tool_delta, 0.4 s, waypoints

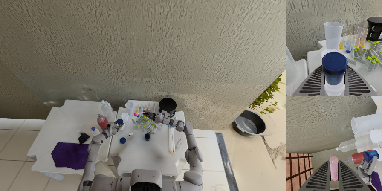R -9 1027 672, -93 -11 34, -19 97 -18, 21. L -251 1212 666, 40 50 77, 88 0 -47, 57. Camera 1317, -1 76 65, 100 2 0

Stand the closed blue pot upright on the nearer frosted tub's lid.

R499497499501500500495 L500500500500500500495
